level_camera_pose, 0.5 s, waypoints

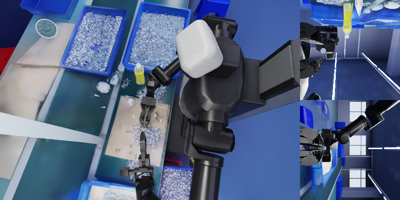R -37 826 118, -20 -11 -97, -98 0 20, 2. L -41 832 77, -8 -24 97, -5 -97 -24, 28. Camera 1047, 0 95 30, 100 0 0
R491706280480489403402500520002 L490708269492476597495403476028

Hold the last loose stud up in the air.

R491706279480489403402500520000 L491707274492476597495403476028
